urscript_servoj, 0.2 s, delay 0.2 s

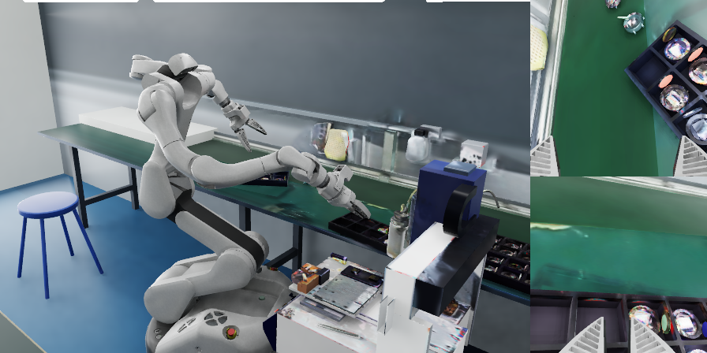R joints -30 -20 -38 -82 0 -44 38, 719 14 76, 54 52 -66, 81 -53 25, 22. L joints 171 -15 -68 -167 -13 20 -32, 115 504 163, 54 28 -79, -31 -81 -50, 119. Camera 921 -1608 806, -32 88 -34, 94 34 0
servoj([-0.5311, -0.3486, -0.6599, -1.4366, -0.0060, -0.7759, 0.6702]) # right
rq_move(209) # right
servoj([2.9929, -0.2580, -1.1942, -2.9195, -0.2333, 0.3575, -0.5596]) # left
rq_move(3) # left

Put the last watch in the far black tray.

servoj([-0.4567, -0.3161, -0.6343, -1.2159, -0.0113, -0.6629, 0.6286]) # right
rq_move(207) # right
